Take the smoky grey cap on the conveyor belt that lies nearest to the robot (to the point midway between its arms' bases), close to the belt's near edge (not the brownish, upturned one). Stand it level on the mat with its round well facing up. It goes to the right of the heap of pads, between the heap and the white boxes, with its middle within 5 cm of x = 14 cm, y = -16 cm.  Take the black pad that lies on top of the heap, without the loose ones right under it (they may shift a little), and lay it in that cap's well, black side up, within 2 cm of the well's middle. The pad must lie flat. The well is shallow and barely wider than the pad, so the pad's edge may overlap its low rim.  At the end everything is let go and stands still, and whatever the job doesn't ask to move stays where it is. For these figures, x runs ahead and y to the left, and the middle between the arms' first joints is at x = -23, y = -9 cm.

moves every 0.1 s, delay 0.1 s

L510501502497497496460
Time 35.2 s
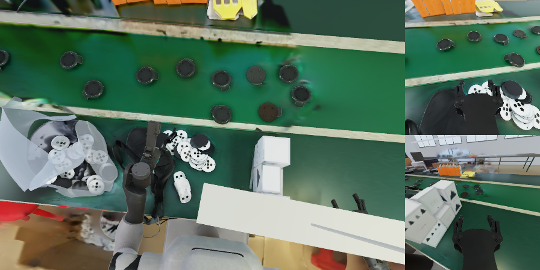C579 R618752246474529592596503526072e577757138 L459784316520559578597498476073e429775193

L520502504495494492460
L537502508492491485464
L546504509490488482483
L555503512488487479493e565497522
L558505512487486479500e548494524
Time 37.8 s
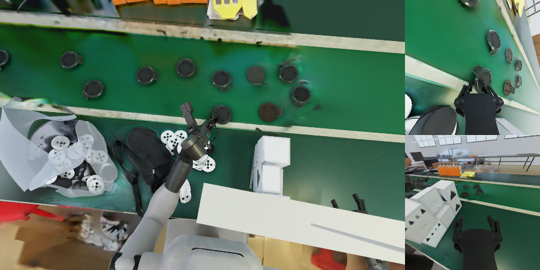C579 R618752246474529592596503526072e577757138 L509799331529572563576442531021e452774221

L499501500500500501490
L499502499500500500494
L499502499500500500494
L499502499499500500494
L499502499
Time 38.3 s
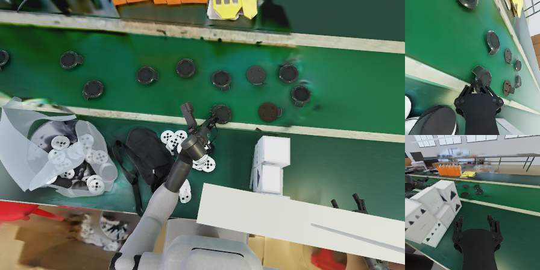C579 R618752246474529592596503526072e577757138 L509799331529571564576442530014e451774222

L499502499
L500502499
L500502499
L499502499
L499502499
L500502499
hold
L500496498500501501490
L501490496500502501490
L505480486500508500490e483499505
L510471477501513499490e476499505
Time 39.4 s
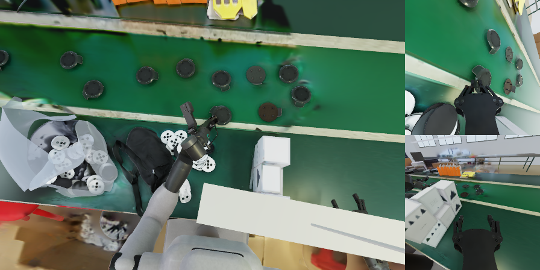C579 R618752246474529592596503526072e577757138 L510797327532573560578443528014e449774222

L512469466503519500490
L518474455502524499490
L518485448501527499490
L519491447502527499490e470498494
L519500449501524499490e470497494
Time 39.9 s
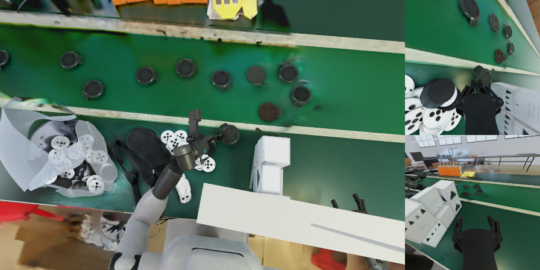C579 R618752246474529592596503526072e577757138 L517789307552573545582443497014e439774220

L519505451501522499490
L515512460501514499490
L512516468501508499490
L508515480500504499490e488499492
L505511490e489498498
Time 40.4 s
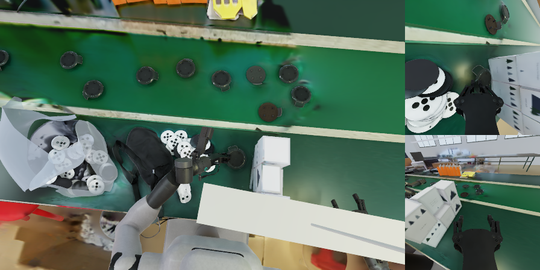C579 R618752246474529592596503526072e577757138 L524795287562572530578443475013e429774214

L501508498
L501507499
L501504500
L502501500
L502500500500500500514
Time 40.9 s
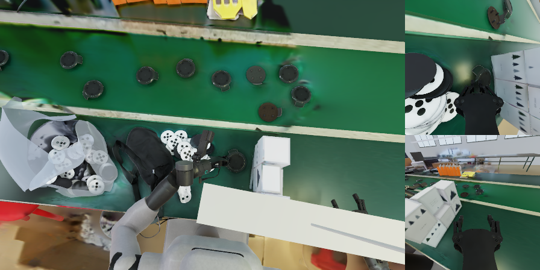C579 R618752246474529592596503526072e577757138 L524799285563572529578443474013e426773213

L502499500500500500511
L502498500501500499508
L503496500
L503497500
L502497500
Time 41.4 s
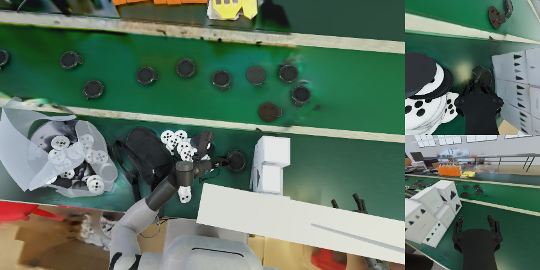C579 R618752246474529592596503526072e577757138 L524800285563572529578443475023e426773213

L501497501
L500498501
hold
hold
hold
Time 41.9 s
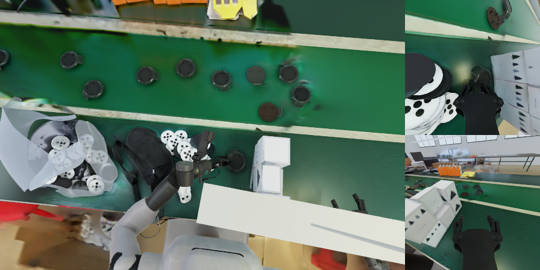C579 R618752246474529592596503526072e577757138 L524799285563572530578442474023e426773213

hold
L497496499
L493492497
L487483498500501505500
L483477501501501510500
L479472514503502515540
L474473522504502520540e476460570
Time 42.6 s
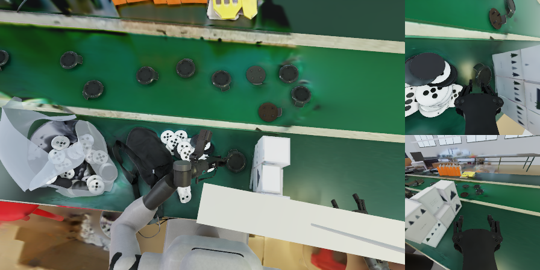C579 R618752246474529592596503526072e577757138 L518793285555578529583452474029e424770218

L469482531505502521537e457435582
L457495538506503524517
L461502535504502519507
L466505531503501514500e486466521
L474508521502500509500e488476512
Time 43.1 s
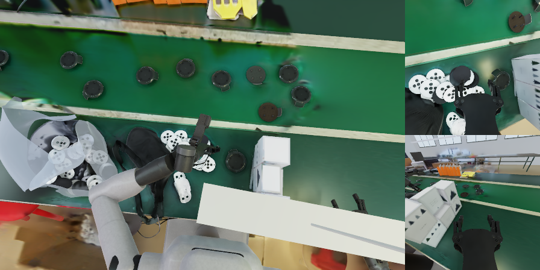C579 R618752246474529592596503526072e577757138 L502788299528590532593482468071e413748245

L480507516501500506500
L489504508500500503500
L496502503
hold
Le498496502
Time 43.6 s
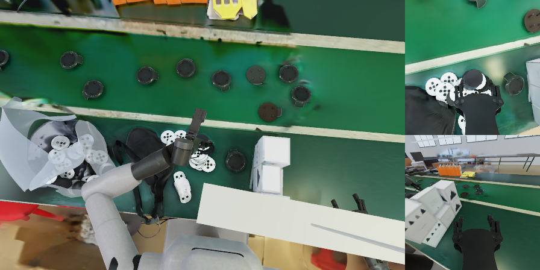C579 R618752246474529592596503526072e577757138 L495790304522592533594490468071e410743247

L501509506
L502516512500500499500
L502519509
L501519503
L501516498e497493503
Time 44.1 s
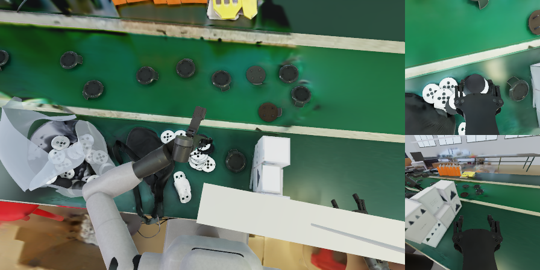C579 R618752246474529592596503526072e577757138 L496796308523591534594489468071e411743247

L501512496e496491504
L498505499
L500502500
hold
hold
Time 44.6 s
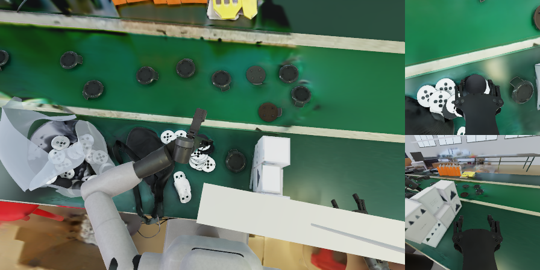C579 R618752246474529592596503526072e577757138 L496799307523591533594488468072e410741248

L500501500500500500482
L500501500500500500482
L500501499500500500488
L500501500500500500493
L500500500500500500493
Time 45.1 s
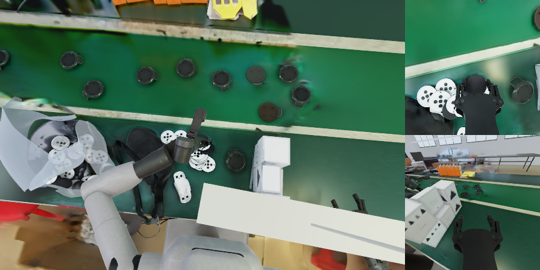C579 R618752246474529592596503526072e577757138 L496799307523591534594489468061e410741248

L500500499500500500493
L501497500
L502493500
L510486495503502500490
L519481490506503500490e503492507
L531482482510505499504e507494509
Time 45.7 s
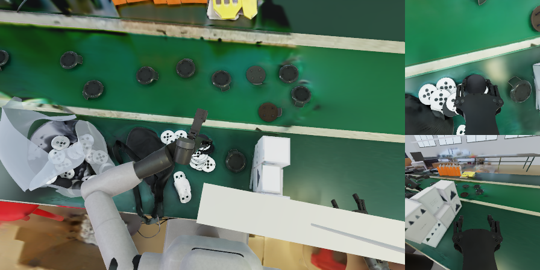C579 R618752246474529592596503526072e577757138 L498797306522591536594490467061e411741249

L536484477512506500500
L543489470513508500490
L547492469514508499490
L547497467514508499504
L545499468513507499500e532512506
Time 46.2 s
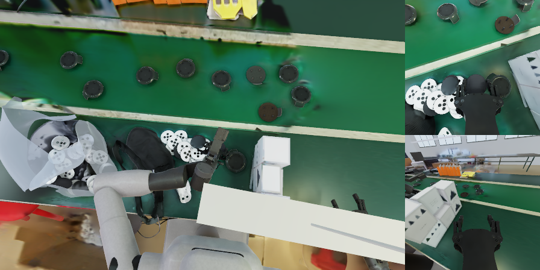C579 R618752246474529592596503526072e577757138 L516790295526580554590499457061e419743252

L538505471510506500490e530509505
L532508477509505500490
L522511484505503500504
L515514488502502500500
L507511495501500500490
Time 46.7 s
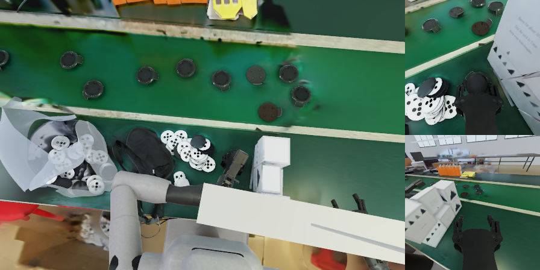C579 R618752246474529592596503526072e577757138 L532793284531570564587506450061e431749253

L504509496
L502505499501500500504
L502504500
L501502500500500500490
hold
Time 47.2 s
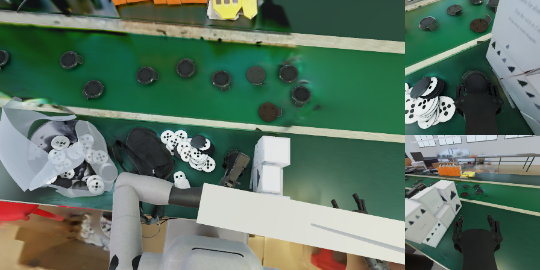C579 R618752246474529592596503526072e577757138 L533797283531570565586507450061e433750252

L501500500500500500504
hold
L501500500500500500514
L501500500500500500512
L501500499500500500509
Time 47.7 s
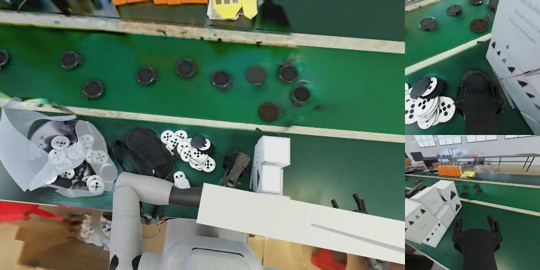C579 R618752246474529592596503526072e577757138 L533797284531570565587507450067e433750252

hold
hold
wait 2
L499491499
L499483498
L498467494
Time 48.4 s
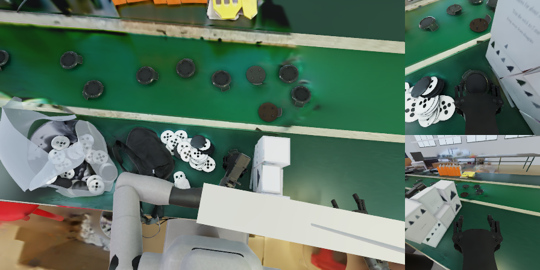C579 R618752246474529592596503526072e577757138 L534795282532571563586506450072e435742256

L494456493e527371557
L489450499505501502500e523387537
L489456501505501502500e513420514
L496476500503501501500
L501491500
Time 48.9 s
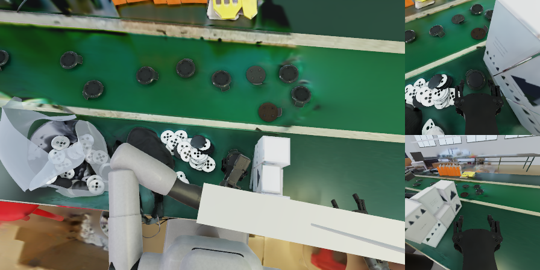C579 R618752246474529592596503526072e577757138 L531779279531570564587506450071e441709269

hold
hold
hold
hold
hold
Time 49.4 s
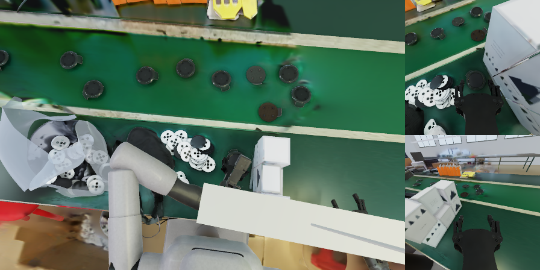C579 R618752246474529592596503526072e577757138 L531778279531570564586507450071e442707269

hold
hold
hold
hold
hold
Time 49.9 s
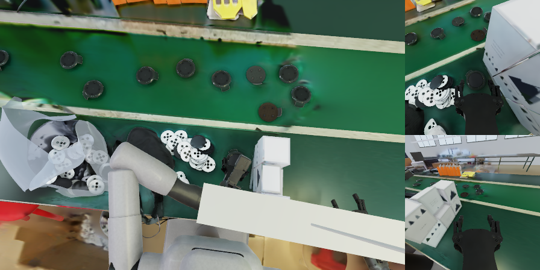C579 R618752246474529592596503526072e577757138 L531778279531570564586507450071e442707269

hold
hold
hold
hold
hold
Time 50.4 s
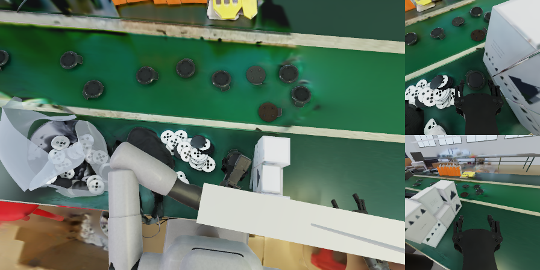C579 R618752246474529592596503526072e577757138 L531778279531570564586507450071e442707269

done
